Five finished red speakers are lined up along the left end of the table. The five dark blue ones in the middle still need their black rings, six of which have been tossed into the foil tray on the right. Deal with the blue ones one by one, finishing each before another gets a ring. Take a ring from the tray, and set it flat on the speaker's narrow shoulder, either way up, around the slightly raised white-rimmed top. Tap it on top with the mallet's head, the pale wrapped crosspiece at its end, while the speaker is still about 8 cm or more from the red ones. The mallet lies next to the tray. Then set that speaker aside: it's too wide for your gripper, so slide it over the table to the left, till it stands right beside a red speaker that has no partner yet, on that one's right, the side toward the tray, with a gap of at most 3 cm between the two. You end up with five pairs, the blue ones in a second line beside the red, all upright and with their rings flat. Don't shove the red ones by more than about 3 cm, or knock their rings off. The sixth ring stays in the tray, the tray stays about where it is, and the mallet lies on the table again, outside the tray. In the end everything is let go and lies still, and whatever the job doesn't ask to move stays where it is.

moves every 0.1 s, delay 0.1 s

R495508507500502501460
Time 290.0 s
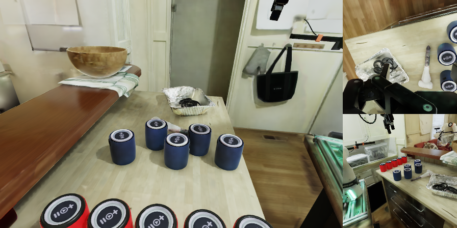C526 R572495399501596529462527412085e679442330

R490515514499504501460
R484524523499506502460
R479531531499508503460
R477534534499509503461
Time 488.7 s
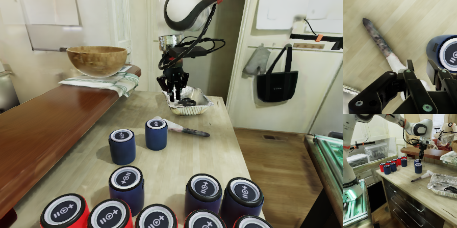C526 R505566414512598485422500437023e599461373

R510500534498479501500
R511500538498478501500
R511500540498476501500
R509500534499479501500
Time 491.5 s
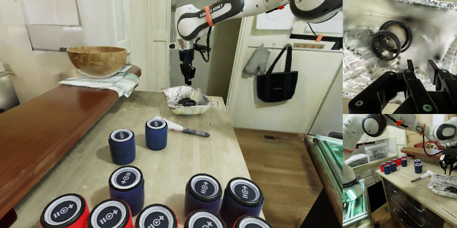C526 R524572483514599503537498407023e600482399

R496508512500489503500
R496509511500489503500
R497509510500490503500
R498509511500490503500
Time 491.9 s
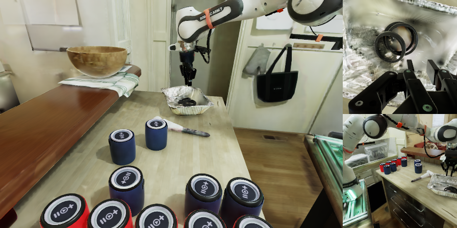C526 R524574485513599504543498410023e600484401

R498508510500491503500
R497506508500492503500
R496504505500494503500
R496503504500495502500
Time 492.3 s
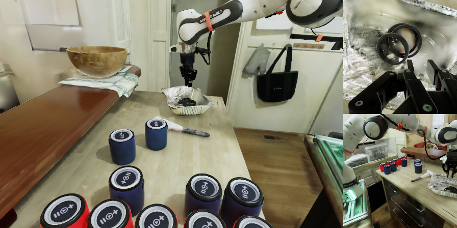C526 R525576487512599504546498411023e600485401

R496502503500495502500
R496502503500495502500
R497502502500496502500
R498502502500497501500
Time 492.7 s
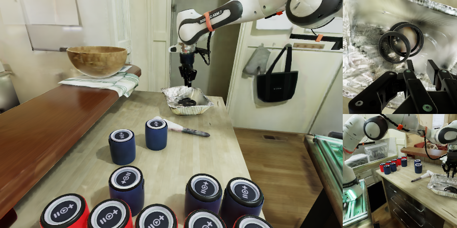C526 R524576488511599505549499413023e600486402

hold
hold
hold
hold
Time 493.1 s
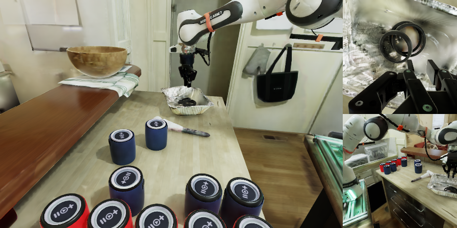C526 R524576488511599505550499414023e601486402

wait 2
R500507500499504501500
R499514500499508501500
R498527501499514503500
R496537501499518504500
R496531500499516504500
R496530500498516503500
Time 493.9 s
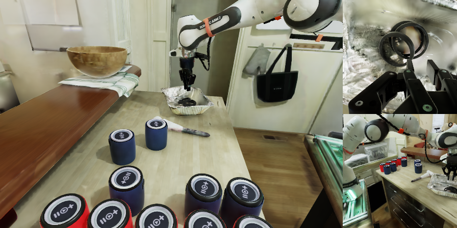C526 R523585489509600504541500409023e600489403

R496525500498516503500
R496519500499514503500
R496518500499511503500
R497516500499507502500
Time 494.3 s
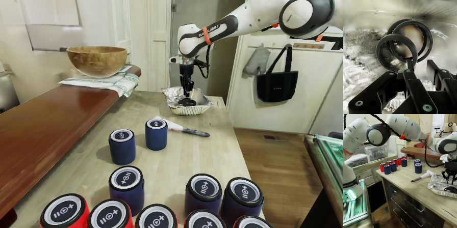C526 R523592489507600502531500405023e600493405

R498514500499505501500
R498510500500505501500
R498509500500504501500
R499509500500504501500
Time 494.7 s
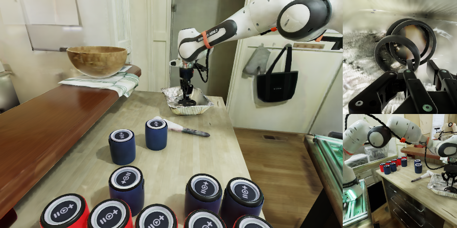C526 R523595489507600502530500405023e599496405

R500509499500504500500
R500510499499504500500
R500509499500504500500
R500506500500504500500
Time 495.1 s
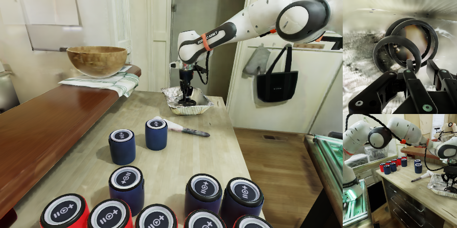C526 R523598489507600501530499404023e599497406

R500503500500504501500
R500501500500504500500
R500500500500504500500
R500500499500504500500
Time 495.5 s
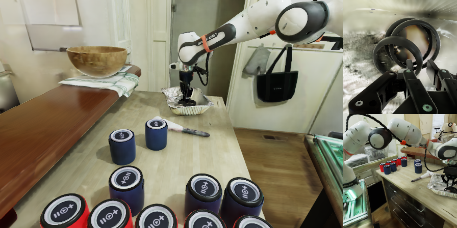C526 R523599489507600501529500404023e599497406

R499500499500503500478
R499500498500502500478
R499500498500501500481
R499500499500500500492
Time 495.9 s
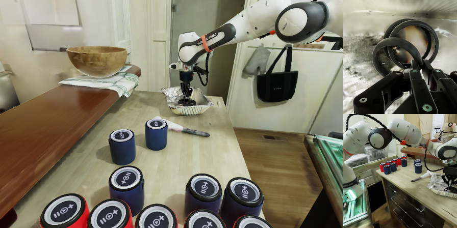C526 R523599489506600501526499403007e599497405

R500500500500500500494
R501500500500500500494
R501500500500500500494
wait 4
R501490498
R503480497
R507463492
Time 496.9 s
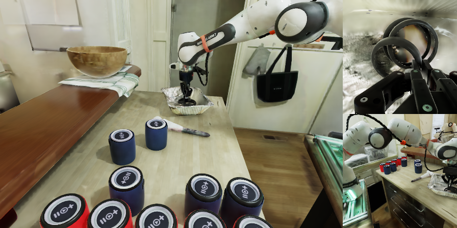C526 R522598489506600502526500403007e599496405

R511449487
R516444482
R521444477
R521461478497500498494
